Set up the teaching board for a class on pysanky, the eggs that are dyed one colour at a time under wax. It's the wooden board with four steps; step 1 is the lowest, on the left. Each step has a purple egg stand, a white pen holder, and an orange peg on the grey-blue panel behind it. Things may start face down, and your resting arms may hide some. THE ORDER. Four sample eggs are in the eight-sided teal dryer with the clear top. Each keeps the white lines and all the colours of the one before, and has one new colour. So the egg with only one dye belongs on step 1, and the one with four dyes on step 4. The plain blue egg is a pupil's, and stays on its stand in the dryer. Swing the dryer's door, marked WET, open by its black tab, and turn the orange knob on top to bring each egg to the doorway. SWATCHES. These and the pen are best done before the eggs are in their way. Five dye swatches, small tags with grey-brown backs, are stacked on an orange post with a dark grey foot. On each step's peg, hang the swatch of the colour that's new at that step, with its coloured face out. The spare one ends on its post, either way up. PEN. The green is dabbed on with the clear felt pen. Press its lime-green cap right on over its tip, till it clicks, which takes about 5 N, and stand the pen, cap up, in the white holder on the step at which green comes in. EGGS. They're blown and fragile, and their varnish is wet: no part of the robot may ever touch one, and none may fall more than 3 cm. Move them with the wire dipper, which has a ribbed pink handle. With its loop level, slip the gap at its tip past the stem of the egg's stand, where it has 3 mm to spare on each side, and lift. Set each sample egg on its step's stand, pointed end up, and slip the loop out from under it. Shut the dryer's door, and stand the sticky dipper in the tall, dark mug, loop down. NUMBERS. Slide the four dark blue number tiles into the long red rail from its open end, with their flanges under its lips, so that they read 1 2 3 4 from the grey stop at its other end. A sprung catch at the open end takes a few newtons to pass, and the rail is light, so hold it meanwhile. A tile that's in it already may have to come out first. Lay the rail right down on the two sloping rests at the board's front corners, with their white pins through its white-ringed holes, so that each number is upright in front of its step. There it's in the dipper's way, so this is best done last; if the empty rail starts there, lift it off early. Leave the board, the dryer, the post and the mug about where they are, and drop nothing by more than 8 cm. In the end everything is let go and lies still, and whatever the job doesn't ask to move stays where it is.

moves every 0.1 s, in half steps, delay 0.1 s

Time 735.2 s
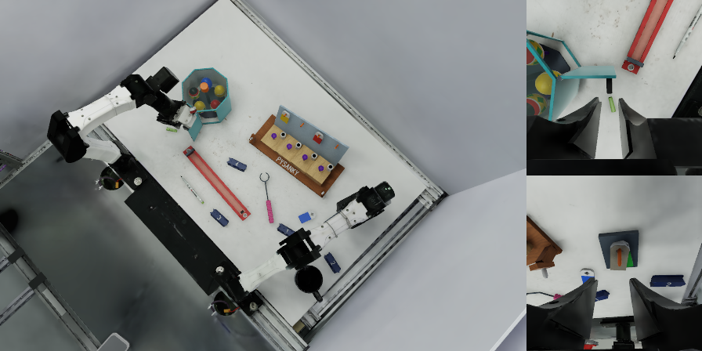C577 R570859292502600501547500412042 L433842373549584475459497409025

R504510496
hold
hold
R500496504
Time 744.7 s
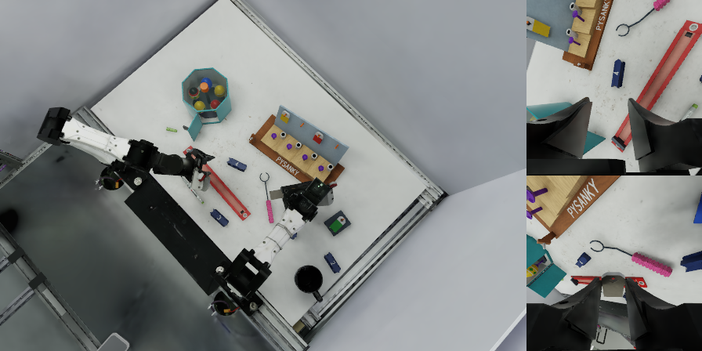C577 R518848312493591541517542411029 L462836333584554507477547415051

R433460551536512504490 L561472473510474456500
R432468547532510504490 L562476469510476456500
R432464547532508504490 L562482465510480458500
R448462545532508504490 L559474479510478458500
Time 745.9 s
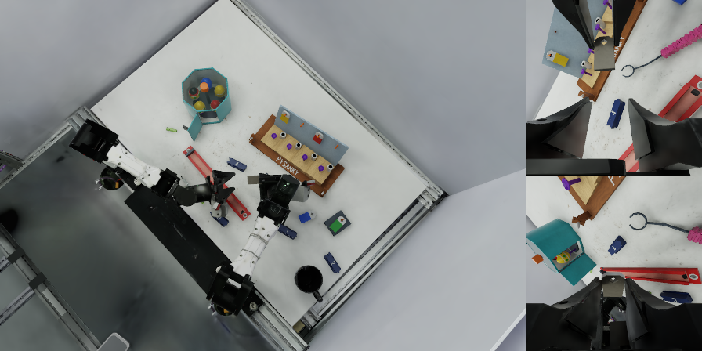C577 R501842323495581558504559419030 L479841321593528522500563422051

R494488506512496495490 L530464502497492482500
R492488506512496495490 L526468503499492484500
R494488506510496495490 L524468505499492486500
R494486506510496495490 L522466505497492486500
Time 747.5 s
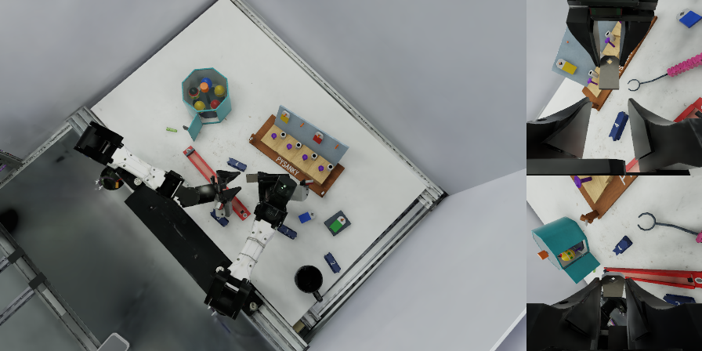C577 R500840324497578563507563423030 L484836321595521525508561421051

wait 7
L500502498
L502504498
L506504500
L510504501
L516506503
L520506503
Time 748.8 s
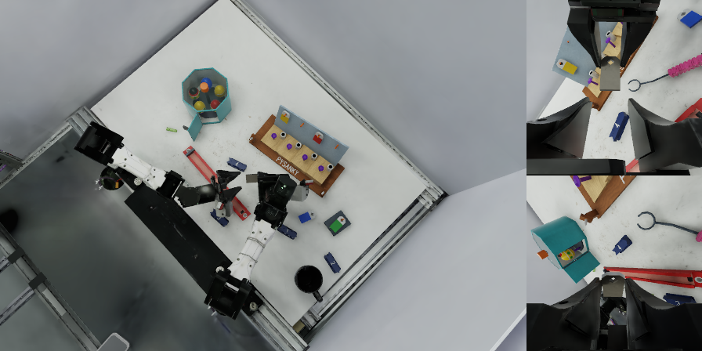C577 R500840323496578563506563423030 L484836321594520526508562422051

L522508503
L524506501
L520506499
L520504499
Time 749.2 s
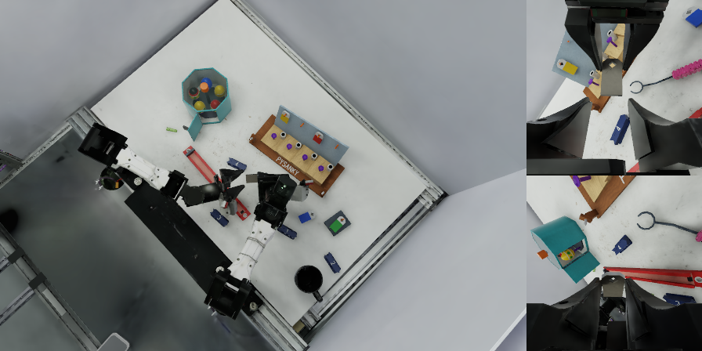C577 R500840323496578563506563423030 L487837323594521527509562422051

L520504497
L518500497
L518500497
L516498497
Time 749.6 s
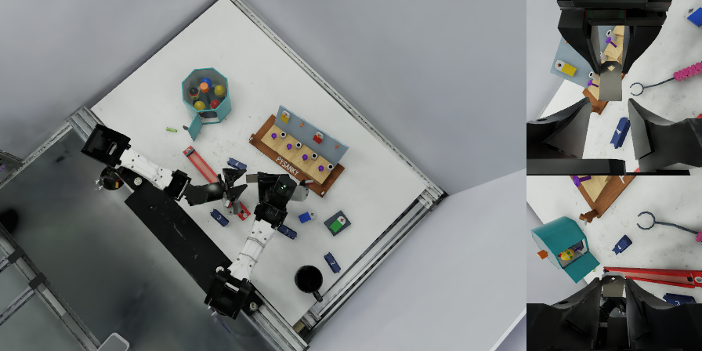C577 R500840323496578563506563422030 L489838324594522527508563422051

L514498497
L514498495
L510496495
L510496495
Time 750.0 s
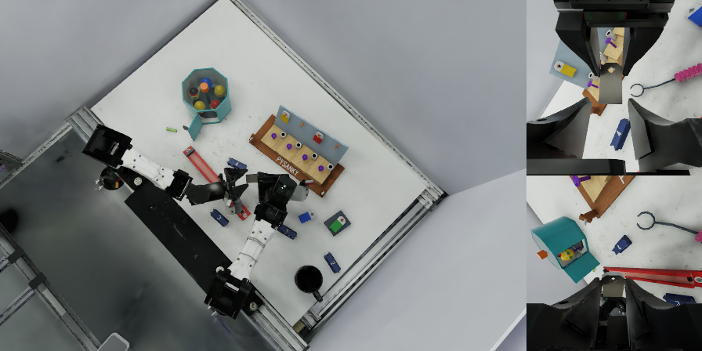C577 R500841323496578563506563422030 L490838324594522527508563423051

L508494494
L508494494
L506496494
L504496496
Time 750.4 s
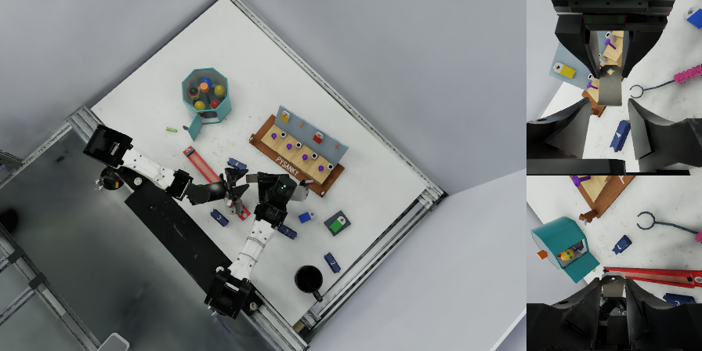C577 R500841323496578563506563422030 L491838324594522526507562422051

hold
hold
hold
hold
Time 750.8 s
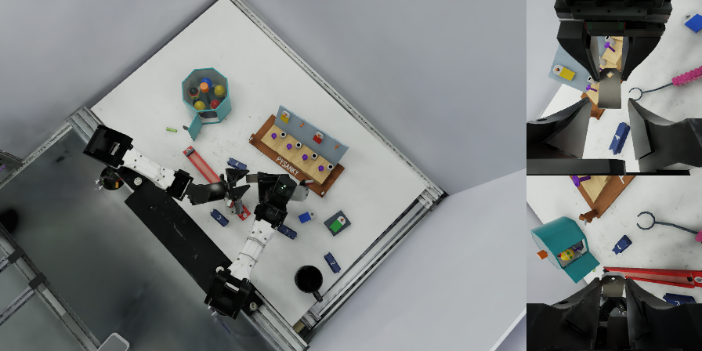C577 R500841323496578563506563422030 L491838323594521525507562422051

L500502500502498502460
L500502500502498502460
L500502500502498502460
L500502500502498502471
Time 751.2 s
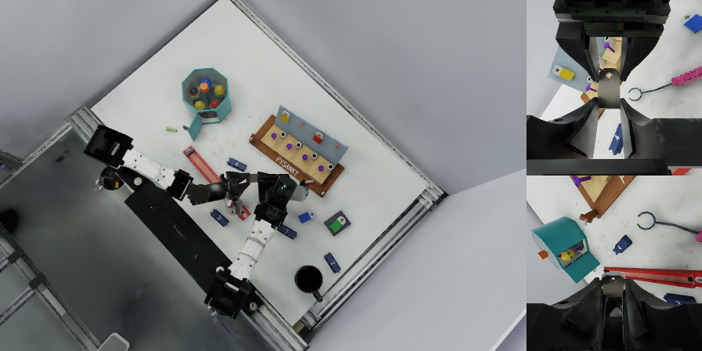C577 R500840323496578563506563423030 L491838323595521525507562422029

L500502500502498502471
L500500500502498502471
L498500500
hold
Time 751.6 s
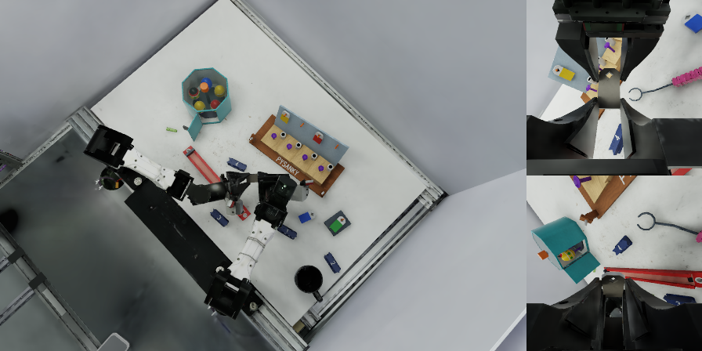C577 R500840324496578563506563423030 L492838323594521525507562422029

hold
L498502504
L498502504
L498502504
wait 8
R500500498498500500520
R500500498498498500520
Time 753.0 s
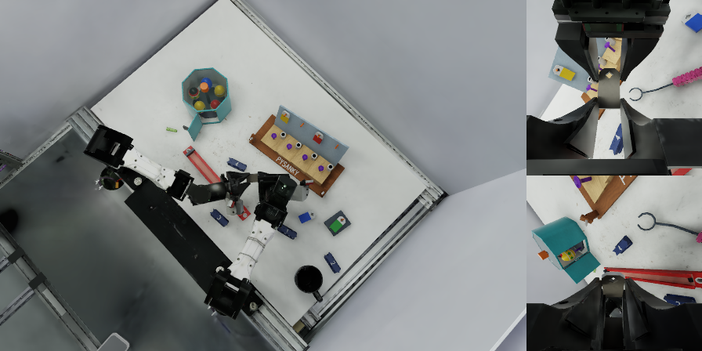C577 R500840324496578563506563423030 L492838323594522526507562422029

R500500498498500500519
R502496506
R506492508 L500502496
R506492508 L500502496
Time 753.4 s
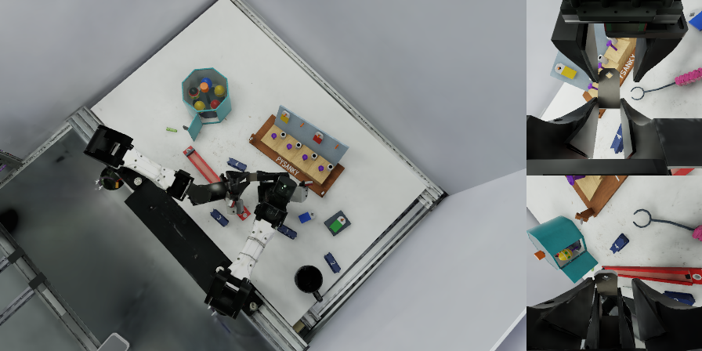C577 R499841322495579561505561421048 L491837324594521527508563422029

R506492508 L500502496
R506490504 L500502496
R506486502
R504476492
R507466484
R507452474508500496500
R508438464514502495500
R508424458522504493500
R510420456530506492500
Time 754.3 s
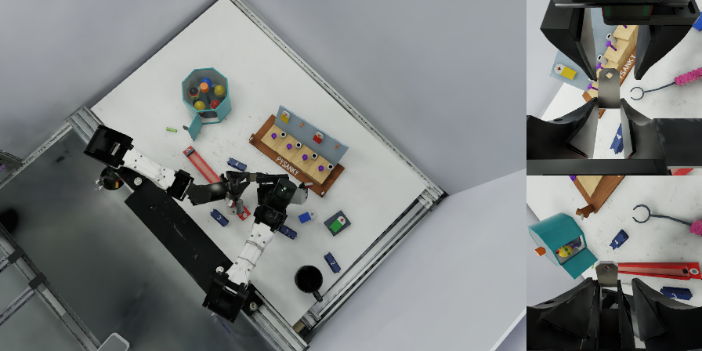C577 R499837320496578563506563422048 L491838324594522527508563422029

R508430456537508490500
R506444456541508490500
R508444466549510488500 L500500500496502500490
R513436475555510485500 L500498500494502500490
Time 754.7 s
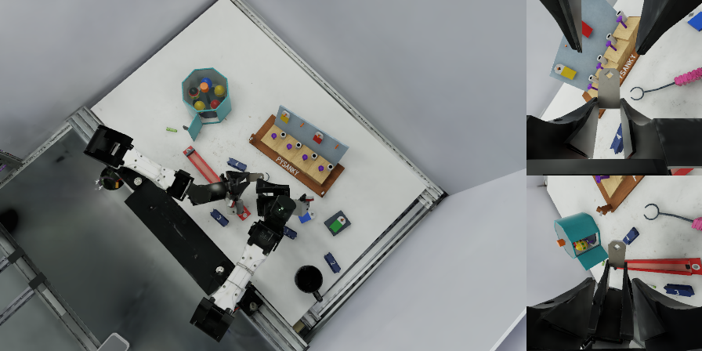C577 R500828313502567574507574433048 L491838324594522527508563422029

R515428481561512485500 L502494500486502499490
R517422483563512485500 L502490500478502499490
R515420485563512485500 L504482502466504498490
R515418485563512483500 L506470502456504498490
